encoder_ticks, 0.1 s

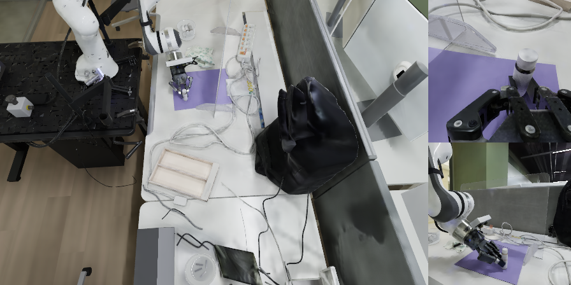R joints 38 41 -34 -139 -89 146 -6, 423 -164 28, 21 -81 -54, -97 -25 1, 23. Camera 522 -1002 1092, 3 46 -89, 100 -6 1
2478,2517,1658,466,1039,3705,1976,23

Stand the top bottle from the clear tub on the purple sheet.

2480,2521,1663,467,1044,3697,1978,41
